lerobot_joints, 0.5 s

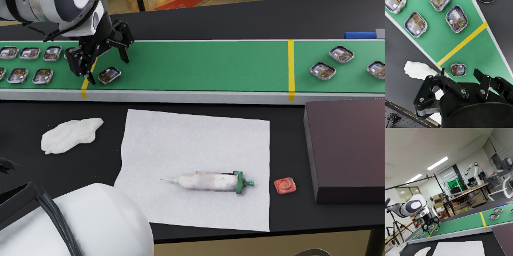R joints 41 37 -30 -111 30 141 125, 607 127 62, 1 0 -100, 73 -68 1, 88. Camera -123 -204 748, 63 14 -76, 9 -99 -11
{"j1.pos": 41.3, "j2.pos": 37.4, "j3.pos": -30.2, "j4.pos": -110.6, "j5.pos": 29.8, "j6.pos": 141.1, "j7.pos": 125.1, "grip.pos": 100}

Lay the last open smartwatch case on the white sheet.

{"j1.pos": 41.5, "j2.pos": 37.3, "j3.pos": -30.3, "j4.pos": -110.8, "j5.pos": 29.6, "j6.pos": 140.8, "j7.pos": 125.3, "grip.pos": 95}
